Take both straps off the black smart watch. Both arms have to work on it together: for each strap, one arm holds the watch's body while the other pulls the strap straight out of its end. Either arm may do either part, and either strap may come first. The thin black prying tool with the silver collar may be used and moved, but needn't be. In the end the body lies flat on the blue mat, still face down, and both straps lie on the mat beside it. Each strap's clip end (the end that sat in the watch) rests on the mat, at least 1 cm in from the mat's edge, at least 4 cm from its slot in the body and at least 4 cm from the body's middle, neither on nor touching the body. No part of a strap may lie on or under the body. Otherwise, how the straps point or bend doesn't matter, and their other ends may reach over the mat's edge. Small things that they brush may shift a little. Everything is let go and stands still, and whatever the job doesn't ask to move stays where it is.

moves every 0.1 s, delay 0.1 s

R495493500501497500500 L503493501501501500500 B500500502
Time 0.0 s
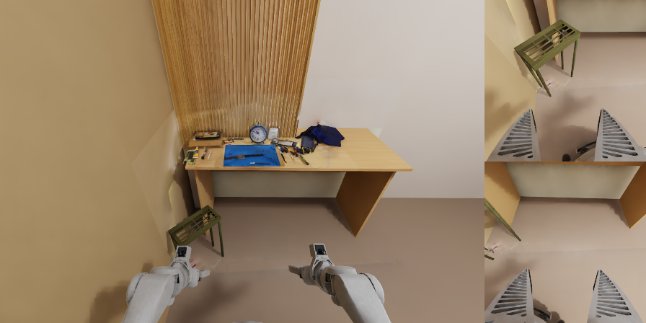C536 R567709353501585552600499500119e556606232 L451712351501587549600499499119e438606233 E500536

R490486501502495501500 L505485501502502500500
R477470499504488502500 L512468501505505499500
R467456499505483503500 L518455501507508498500
R464449498506480503500 L520448500508509498500
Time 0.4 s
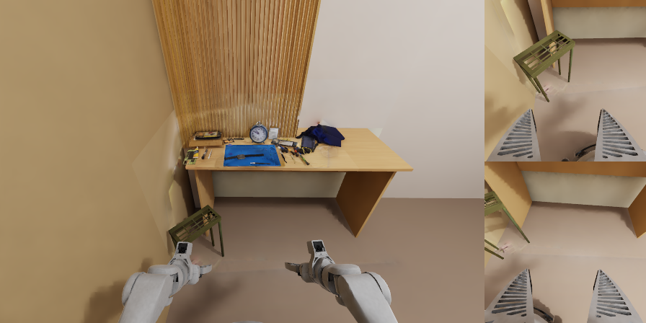C536 R560700354492583556599501512119e560606229 L454702353505584554600499494119e437605230 E500536

R462448498507480503500 L521446500509509499500
R462448498507480503500 L522446500509509499500
R461448498506479503500 L521446499508509498500
R462447499507479502500 L521445500508509498500
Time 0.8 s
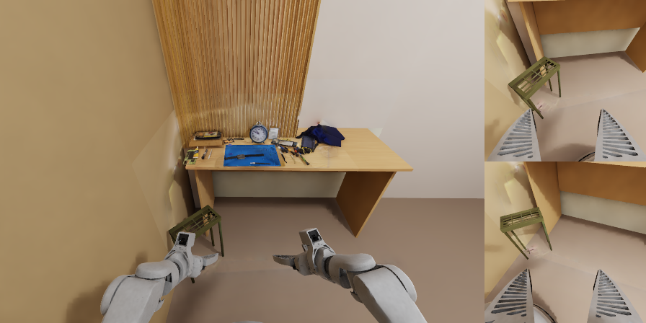C536 R544678354471576559592504540119e573605224 L463679354514576564598498481119e432602222 E500536

R462445501508479502500 L522445501509509499500
R462447501507480503500 L522448501508509499500
R464449502507481503500 L521450500508509498500
R471458502506485502500 L516459500507507498500
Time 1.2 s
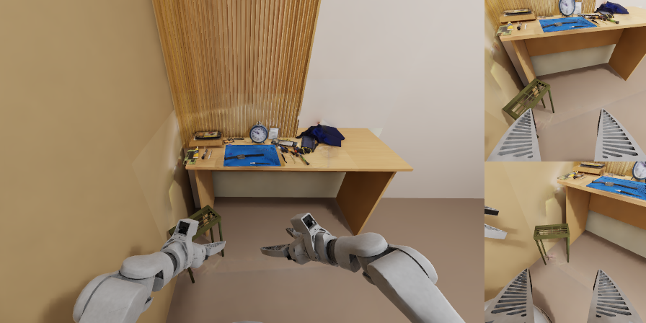C536 R528657353452569554576503564119e585603228 L471656355524567570595499469119e426600218 E500536

R476465502505488502500 L513467501505505499500
R483476501503491501500 L510478501503504499500
R489485501502494501500 L507486500502503500500
R494493500 L503493500
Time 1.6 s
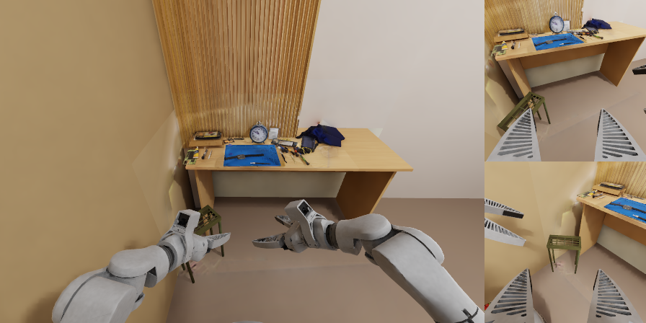C536 R520645354443565550566500575119e591602234 L476645355530562573593500463119e423598217 E500536

R497497500 L502498499
R498499500
R498499500
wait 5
B505499501
B510497501
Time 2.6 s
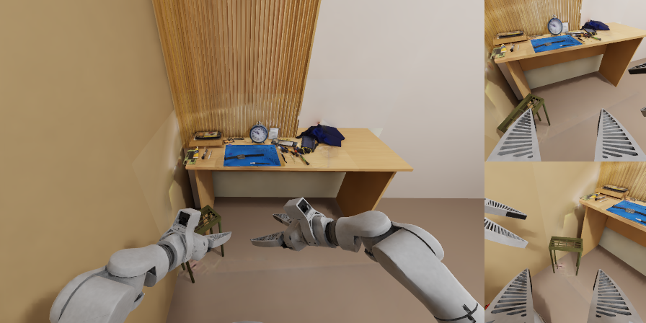C536 R519644354441564549565500576119e592602236 L476643355530562573592500462119e423598218 E500536

B514496502
B518494502
B520493502
B520493502
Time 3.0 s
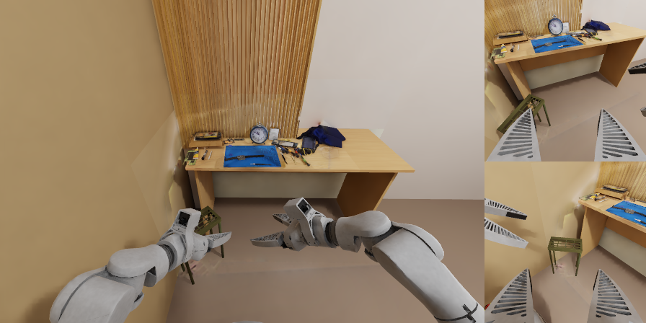C536 R519644354441564549564500576119e592602236 L476643355530562573592500462119e423598218 E500536

B521493502
B521493502
B521492502
B520492502
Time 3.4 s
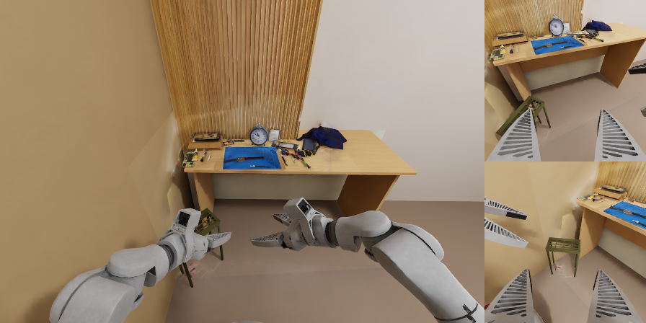C536 R519644354441564549564500576119e592602236 L476643355530562573592500462119e423598218 E500536

B520492502
B520492502
B520492502
B521493502
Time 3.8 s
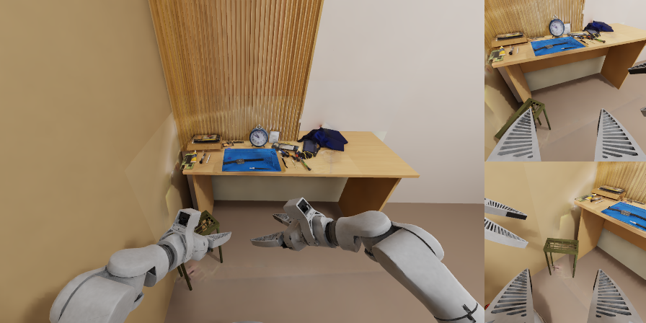C536 R519644354441564549564500576119e591602236 L476643355530562573592500462119e423598218 E500536

B521493502
B521493502
B521492502
B520492502
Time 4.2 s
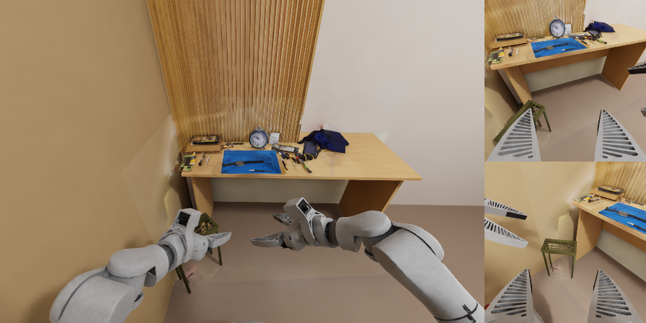C536 R519644354441564549564500576119e592602236 L476643355530562573592500462119e423598218 E500536

B520492502
B520492502
B520492502
B521493502
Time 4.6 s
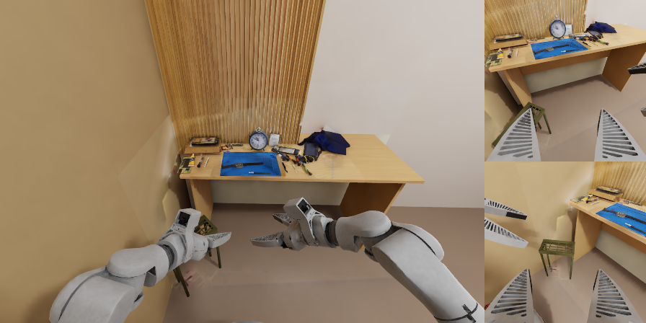C536 R519644354441564549564500576119e591602236 L476643355530562573592500462119e423598218 E500536

B521493502
B521493502
B521492502
B520492502
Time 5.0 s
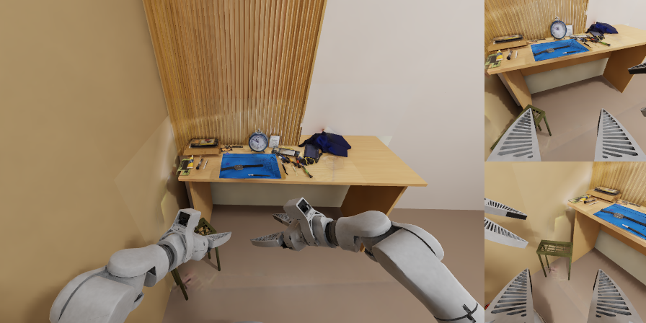C536 R519644354441564549564500576119e592602236 L476643355530562573592500462119e423598218 E500536

B520492502
B520492502
B520492502
B521493502
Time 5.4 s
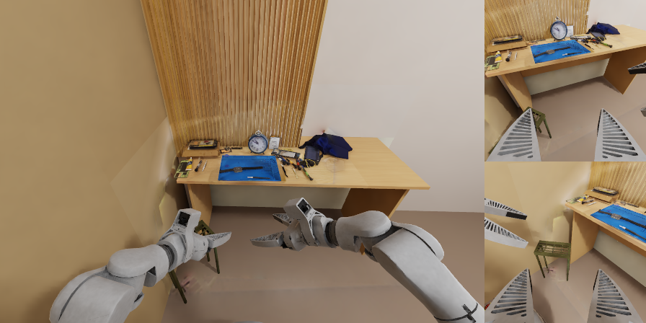C536 R519644354441564549564500576119e591602236 L476643355530562573592500462119e423598218 E500536

B521493502
B521493502
B521492502
B520492502
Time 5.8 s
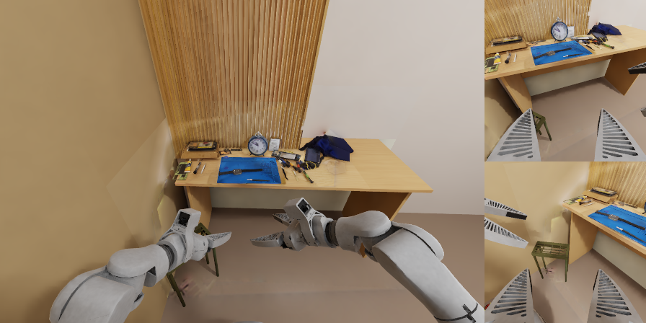C536 R519644354441564549564500576119e592602236 L476643355530562573592500462119e423598218 E500536

B520492502
B520492502
B520492502
B521493502
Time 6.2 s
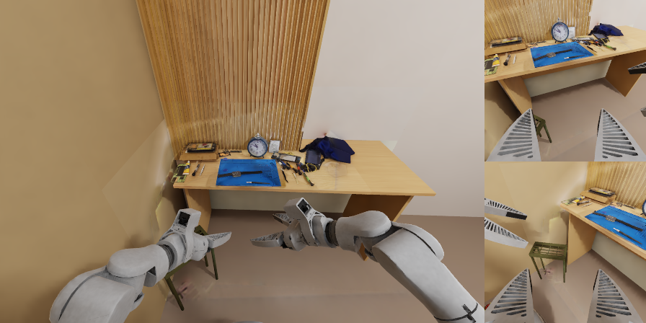C536 R519644354441564549564500576119e591602236 L476643355530562573592500462119e423598218 E500536

B521493502
B521493502
B521492502
B520492502
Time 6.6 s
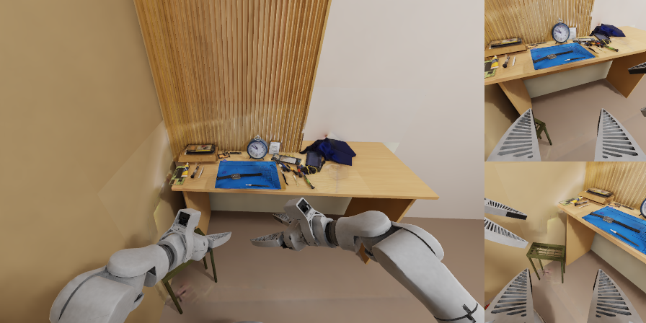C536 R519644354441564549564500576119e592602236 L476643355530562573592500462119e423598218 E500536

B520492502
B520492502
B520492502
B521493502
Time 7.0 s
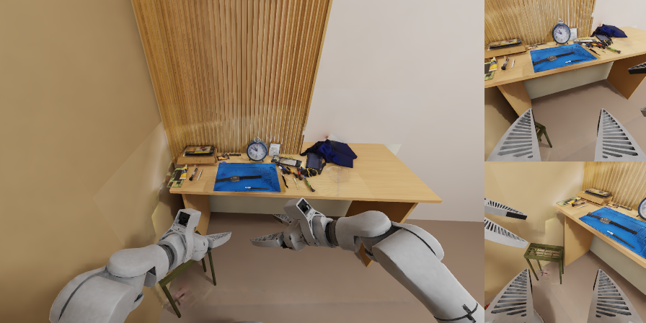C536 R519644354441564549564500576119e591602236 L476643355530562573592500462119e423598218 E500536

B521493502
B521493502
B521492502
B520492502
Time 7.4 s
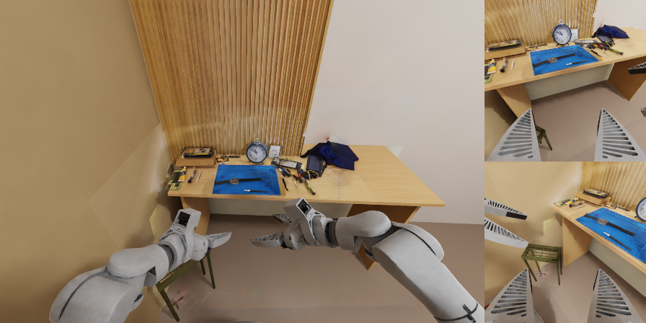C536 R519644354441564549564500576119e592602236 L476643355530562573592500462119e423598218 E500536

B520492502
B520492502
B520492502
B521492502
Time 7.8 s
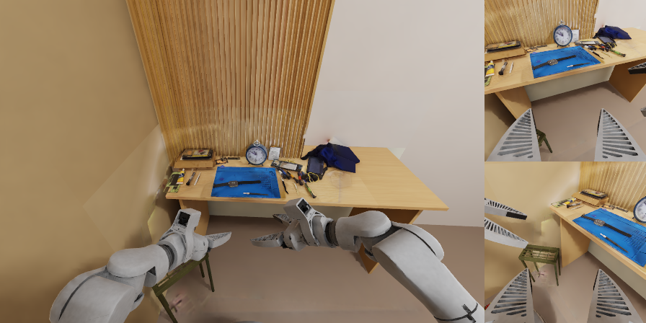C536 R519644354441564549564500576119e592602236 L476643355530562573592500462119e423598218 E500536

B521493502
B521493502
B521493502
B520492502
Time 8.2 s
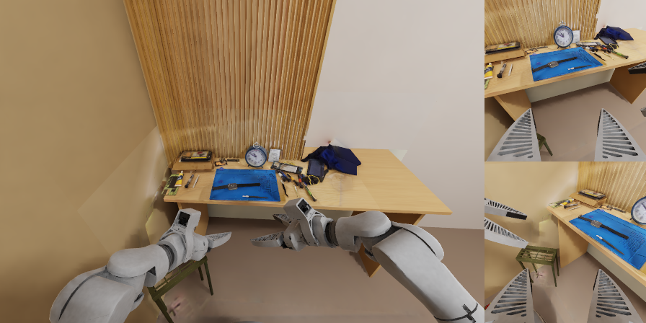C536 R519644354441564549564500576119e592602236 L476643355530562573592500462119e423598218 E500536

B520492502
B520492501
B520492501
B520492502
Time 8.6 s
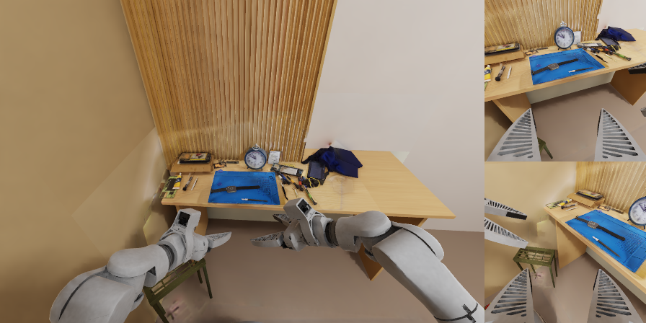C536 R519644354441564549564500576119e592602236 L476643355530562573592500462119e423598218 E500536

B521493502
B521493502
B521493502
B521492502
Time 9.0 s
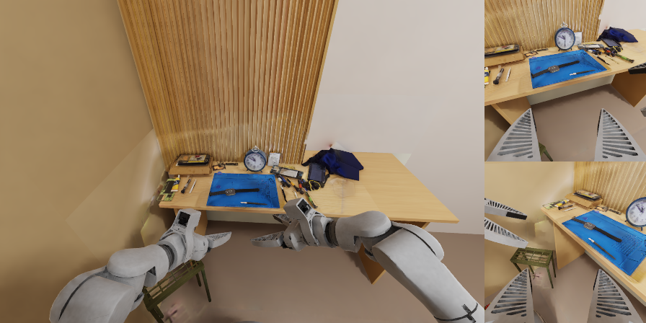C536 R519644354441564549564500576119e592602236 L476643355530562573592500462119e423598218 E500536

B520492502
B520492502
B520492502
B520492502
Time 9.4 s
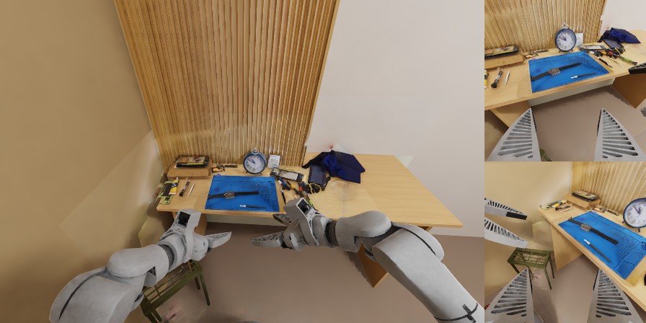C536 R519644354441564549564500576119e592602236 L476643355530562573592500462119e423598218 E500536

B520493502
B520493502
B521493502
B521492502
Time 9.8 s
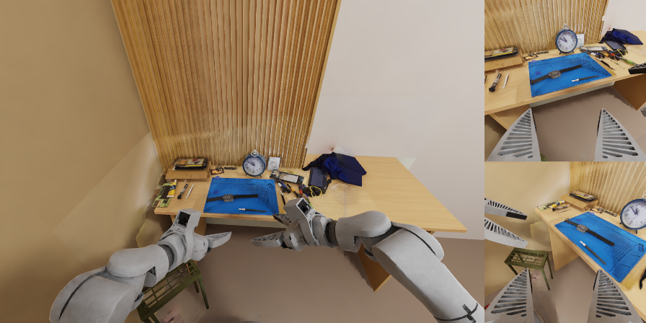C536 R519644354441564549564500576119e592602236 L476643355530562573592500462119e423598218 E500536

B521492502
B521492502
B520492502
B520492502
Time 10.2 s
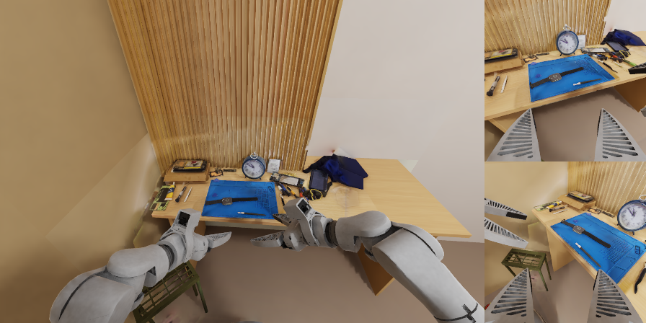C536 R519644354441564549564500576119e592602236 L476643355530562573592500462119e423598218 E500536

B520492502
B520493502
B520493502
B521493502
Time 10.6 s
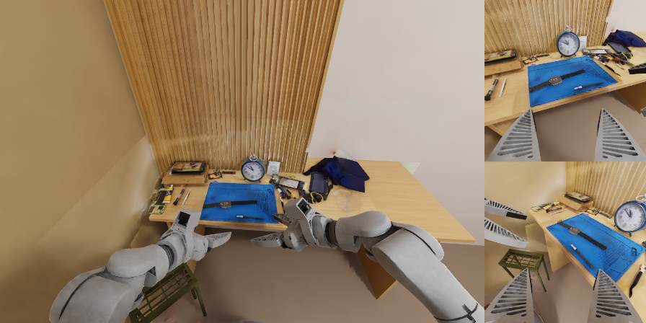C536 R519644354441564549564500576119e592602236 L476643355530562573592500462119e423598218 E500536

B521492502
B521492502
B521492502
B520492502
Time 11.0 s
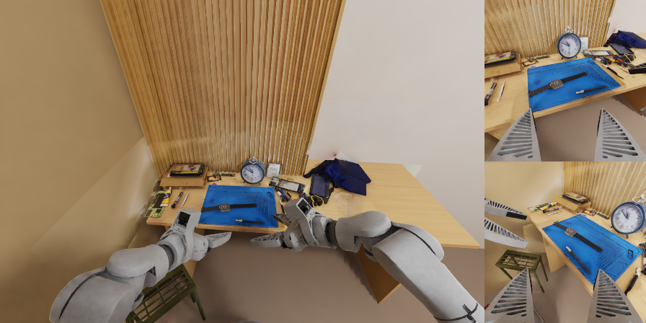C536 R519644354441564549564500576119e592602236 L476643355530562573592500462119e423598218 E500536

B520492502
B520492502
B520493502
B520493502
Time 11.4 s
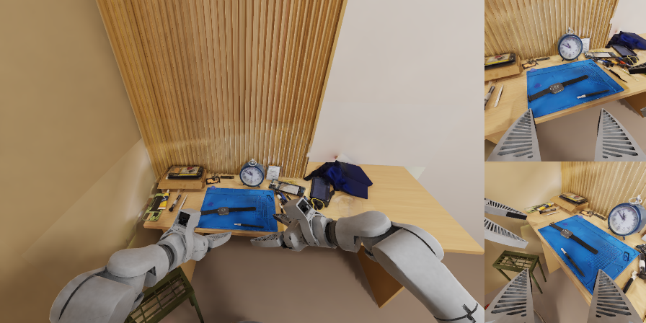C536 R519644354441564549564500576119e591602236 L476643355530562573592500462119e423598218 E500536

B520493502
B520492502
B521492502
B521492502
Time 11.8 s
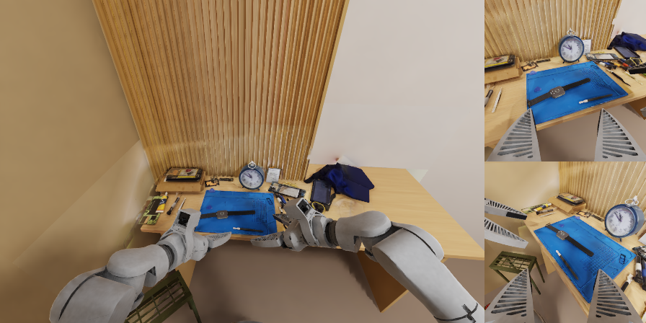C536 R519644354441564549564500576119e592602236 L476643355530562573592500462119e423598218 E500536

B521492502
B521492502
B520492502
B520493502
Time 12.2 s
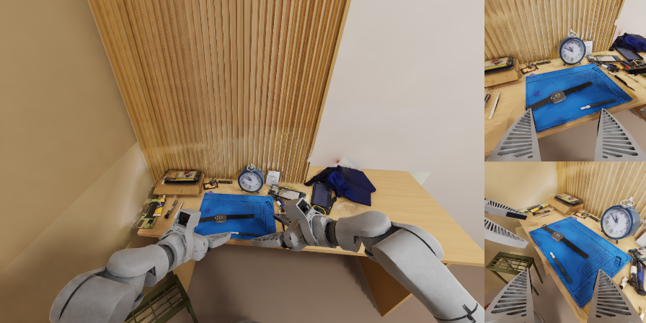C536 R519644354441564549564500576119e591602236 L476643355530562573592500462119e423598218 E500536

B520493502
B520493502
B520492502
B521492502
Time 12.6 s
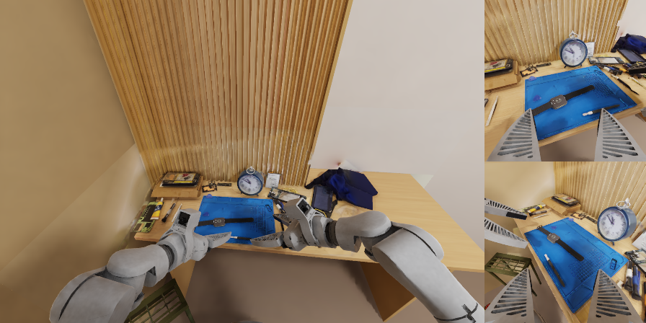C536 R519644354441564549564500576119e592602236 L476643355530562573592500462119e423598218 E500536

B521492502
B521492502
B521492502
B520492502
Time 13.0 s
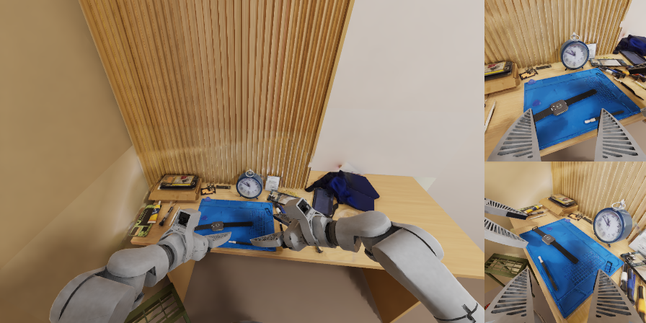C536 R519644354441564549564500576119e592602236 L476643355530562573592500462119e423598218 E500536

B520493502
B520493502
B520493502
B520492502
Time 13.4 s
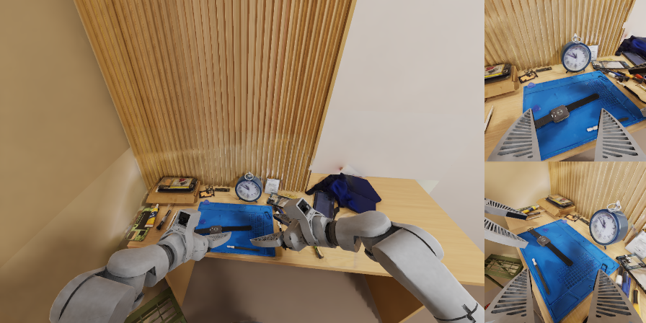C536 R519644354441564549564500576119e592602236 L476643355530562573592500462119e423598218 E500536

B520492502
B520492502
B520492502
B521492502
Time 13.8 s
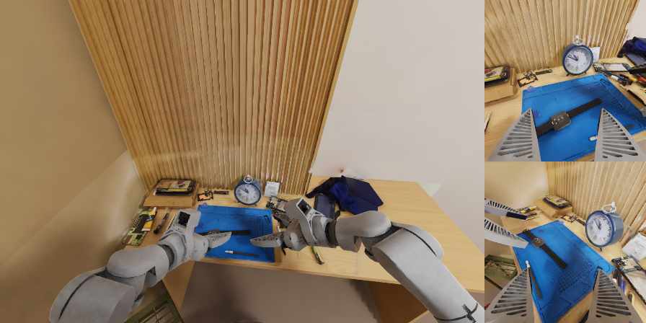C536 R519644354441564549564500576119e592602236 L476643355530562573592500462119e423598218 E500536

B521492502
B516494501
B511496501
B506497501
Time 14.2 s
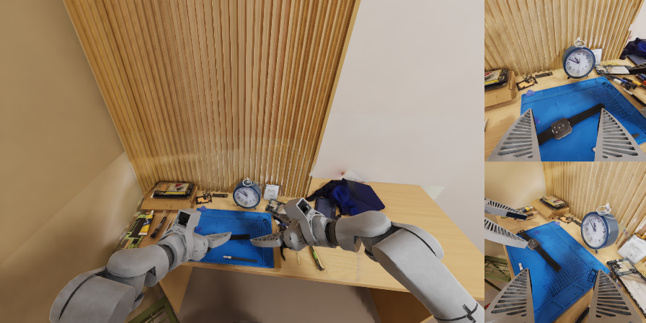C536 R519644354441564549564500576119e591602235 L476643355530562573592500462119e423598217 E500536

hold
hold
hold
hold
R495502500500497499460 L499502500499504501460
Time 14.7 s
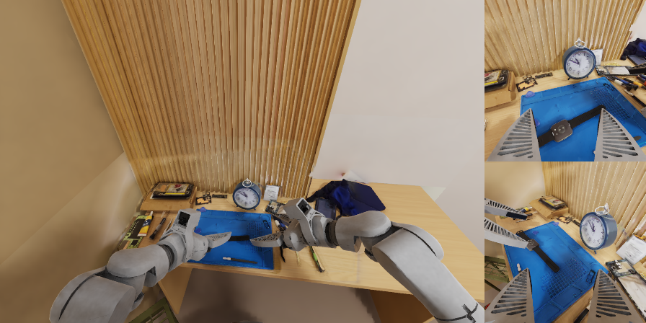C536 R519644354441564549564500576119e592602236 L476643355530562573592500462119e422598218 E500536

R490503500500494499460 L499503500499508502460
R479506502500487498460 L498507501497518504460
R470509504500481497464 L498510502495526506482
R471507509501480496474 L493509505496528508491
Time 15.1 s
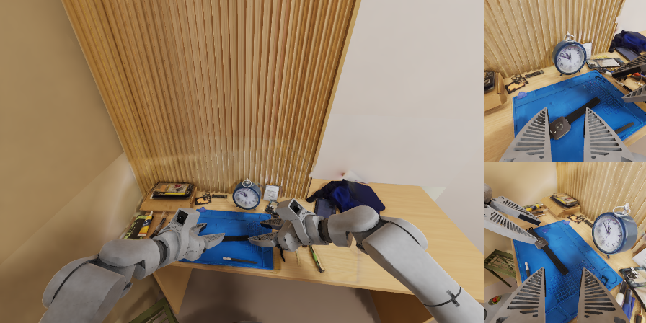C536 R511647352436566539553501585056e594601243 L477646354541566563584501445062e412593225 E500536

R473505512502480496494 L491508507497529509500
R471504512502480496500 L490508507496529509500
R471504513501480496500 L489508508496528508500
R468504514501480497500 L490505510497528508500
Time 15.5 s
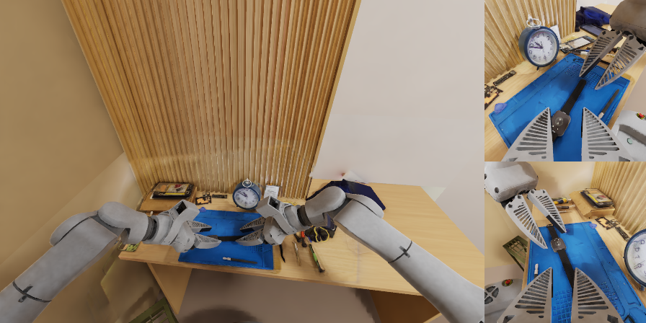C536 R498652352430570518525500597038e594598263 L477652353556575537553502415057e394580247 E500536

R467503514502480497500 L491504511498528508500
R470502511502483498500 L490499516499523507500
R475500511502486499500 L493496517500518505500
R482500507501491499500e488487527 L497495514501512503500e502481532
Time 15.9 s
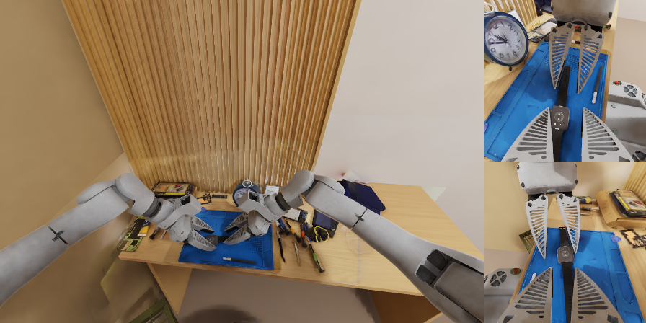C536 R486656354431572499498500600038e586594281 L475657353557582510519499402057e392569268 E500536

R488499505501494499500e495488520 L499495510501507501500e499481523
R496497506 L496494510501503501500
R498497503 L498495508
R497498499 L500497503
